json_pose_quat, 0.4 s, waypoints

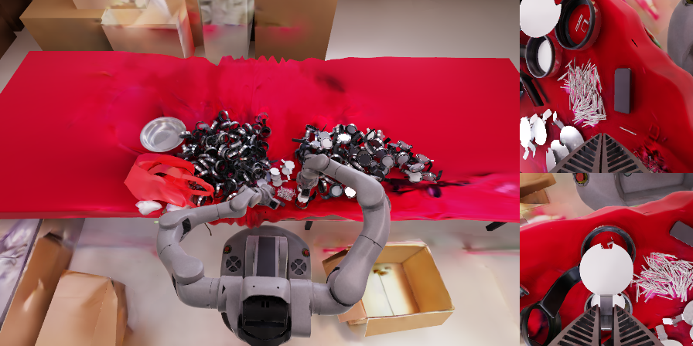R 608 -186 87, 24 -5 -97, 15 99 -1, 12. L 584 -20 50, 49 -31 -82, -66 48 -57, 0. Camera -147 3 1425, 53 3 -85, 5 -100 0
{"right": {"position": [0.608, -0.186, 0.087], "rotation": [0.123, 0.075, 0.989, -0.014], "gripper": 0.012}, "left": {"position": [0.584, -0.020, 0.050], "rotation": [0.152, -0.436, 0.848, -0.261], "gripper": 0.000}}

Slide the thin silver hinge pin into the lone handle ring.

{"right": {"gripper": 0.006}, "left": {"position": [0.582, -0.021, 0.043], "rotation": [0.156, -0.435, 0.848, -0.258]}}
